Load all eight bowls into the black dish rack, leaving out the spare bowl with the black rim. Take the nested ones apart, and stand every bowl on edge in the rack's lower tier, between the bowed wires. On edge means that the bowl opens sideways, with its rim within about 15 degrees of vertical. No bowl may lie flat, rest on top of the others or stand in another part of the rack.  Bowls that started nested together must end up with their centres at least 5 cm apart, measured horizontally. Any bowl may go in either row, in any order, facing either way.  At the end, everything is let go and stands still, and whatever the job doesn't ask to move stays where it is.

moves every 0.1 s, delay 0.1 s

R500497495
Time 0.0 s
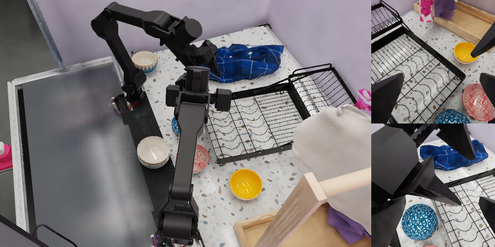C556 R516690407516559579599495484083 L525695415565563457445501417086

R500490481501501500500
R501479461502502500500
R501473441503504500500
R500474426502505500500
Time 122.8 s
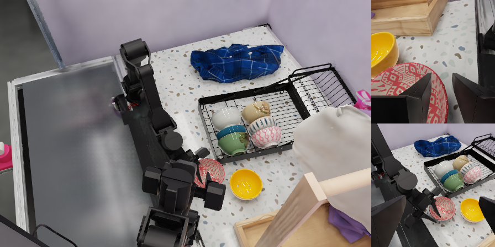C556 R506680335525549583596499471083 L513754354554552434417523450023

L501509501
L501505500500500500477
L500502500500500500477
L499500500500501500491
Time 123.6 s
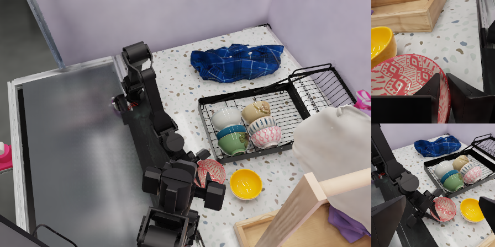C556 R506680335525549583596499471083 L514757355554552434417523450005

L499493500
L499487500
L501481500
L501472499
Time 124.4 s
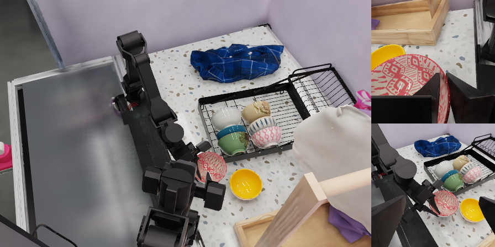C556 R506680335525549583596499471083 L513741355554553434416523450005

L500445502
L500446502
L499446502
L499446502
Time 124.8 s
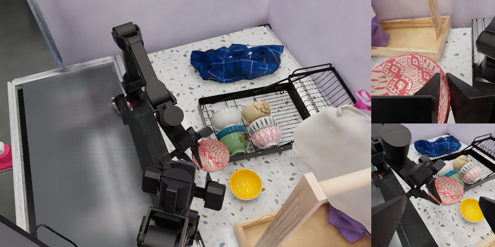C556 R506680335525549583596499471083 L513720355554552434416523450005

L499446502
L499466501
L500487501
L500500501
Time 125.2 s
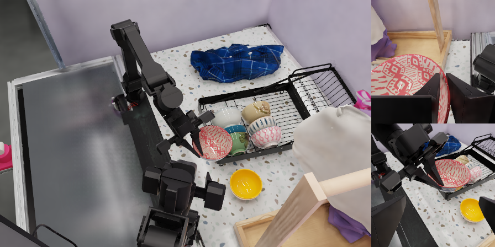C556 R506680335525549583596499471083 L513703356554552434416523450005

hold
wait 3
L502500500499499501495
L507500503498497503495
L513501507496495505495
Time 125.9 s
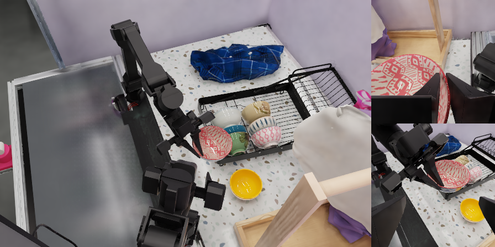C556 R506680335525549583596499471083 L514704356554552434417522450005

L520501511494492508495
L526503515493489512495
L531502519491486514495
L535503523489484515495
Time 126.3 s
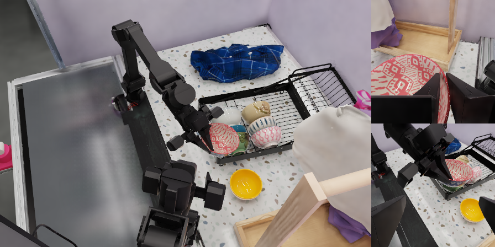C556 R506680335525549583596499471083 L522705361556554437422507437005

L539504528488482517495
L541504532486480519495
L543503538484477520495
L544504542482476520495
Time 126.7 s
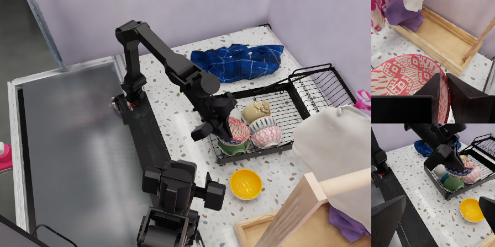C556 R506680335525549583596499471083 L538706372559558444445478420005

L542504546481475520495
L541503550480474520495
L539503554479473520495
L536503556478472520495
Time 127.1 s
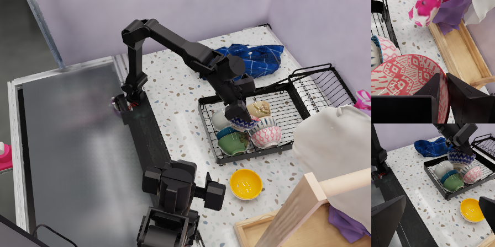C556 R506680335525549583596499471083 L555708391562562451487447416005

L533503559477472519495
L529503560477472518495
L525502560477472517495
L521502559477473516495
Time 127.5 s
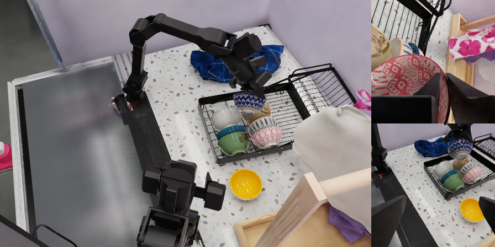C556 R506680335525549583596499471083 L569708414564565458534427441005

L517501557478474514495
L513501555479475513495
L510501552480477512495
L508500547481479510495
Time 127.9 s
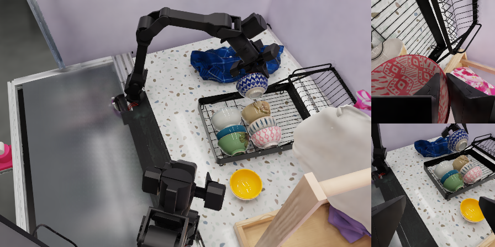C556 R506680335525549583596499471083 L576708437566566464564426481005

L505501541483482508495
L503500534486485507495
L501500527489488506495
L501500520492491504495
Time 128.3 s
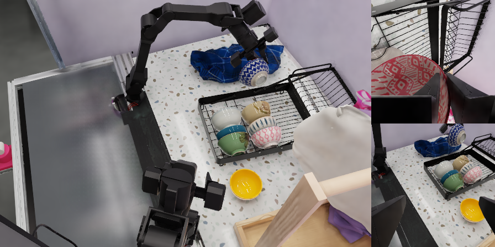C556 R506680335525549583596499471083 L578708453567566467573433514005

L500500511495495502495
L500500503498498501495
hold
hold
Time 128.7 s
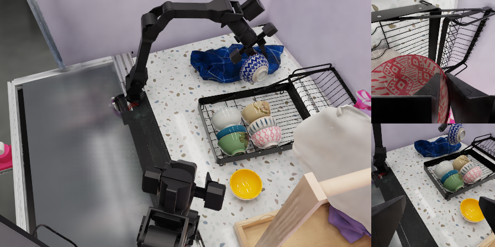C556 R506680335525549583596499471083 L579708457567567467574437523005

hold
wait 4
L501506500
L501513500
L500516500
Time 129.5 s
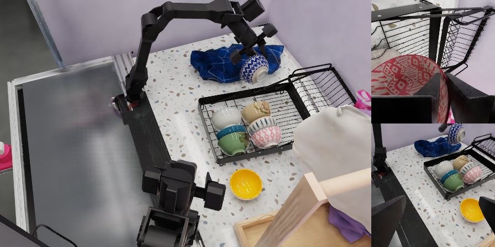C556 R506680335525549583596499471083 L579710457567567467574436523005

L500512500
L500512500500500499495
L501512500
L501514500
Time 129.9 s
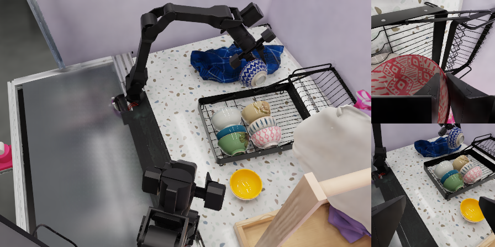C556 R506680335525549583596499471083 L579715457567566467574436522005

L501512500
L500513500
L501514500500501499495
L501516500
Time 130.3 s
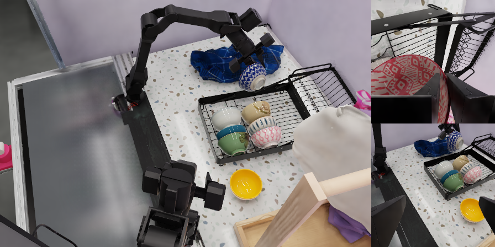C556 R506680335525549583596499471083 L579720457568566467573436522005

L500513500
L501512498
L501512495
L502514494
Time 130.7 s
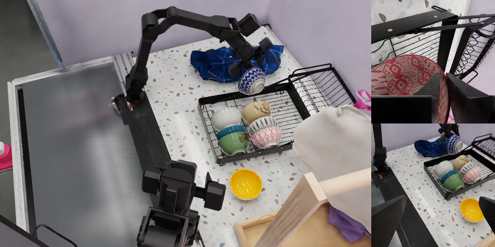C556 R506680335525549583596499471083 L579725457568565467573435522005

L501511495
L502512495
L502512494
L502514494
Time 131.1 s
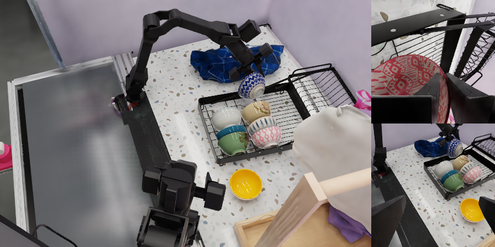C556 R506680335525549583596499471083 L580730454568565467573435522005

L501512495
L501512495
L502512496
L501509496
